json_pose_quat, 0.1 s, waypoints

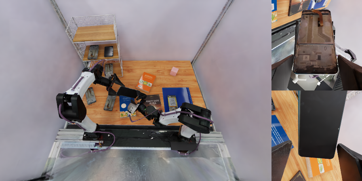R 247 33 168, 72 70 0, 44 -45 78, 83. L 268 131 226, -2 -84 -54, 44 -49 75, 76. Camera -114 11 864, 51 2 -86, 2 -100 -1
{"right": {"position": [0.247, 0.033, 0.168], "rotation": [0.042, 0.477, 0.521, 0.706], "gripper": 0.083}, "left": {"position": [0.268, 0.131, 0.226], "rotation": [0.467, 0.856, 0.191, -0.116], "gripper": 0.076}}

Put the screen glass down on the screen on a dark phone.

{"right": {"position": [0.236, 0.022, 0.163], "rotation": [0.049, 0.497, 0.519, 0.694], "gripper": 0.084}, "left": {"position": [0.275, 0.139, 0.222], "rotation": [0.471, 0.853, 0.194, -0.114], "gripper": 0.061}}
